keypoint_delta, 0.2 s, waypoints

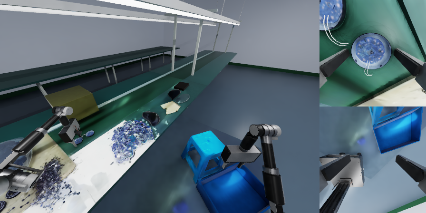R 411 645 313, 1 100 -2, 100 -1 0, 82. L -635 695 533, -1 100 0, 21 0 -98, 81. Base. Camera 700, 0 58 82, 100 0 0

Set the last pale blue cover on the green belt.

R500500500500500500500500500 L502498497499498501501501493
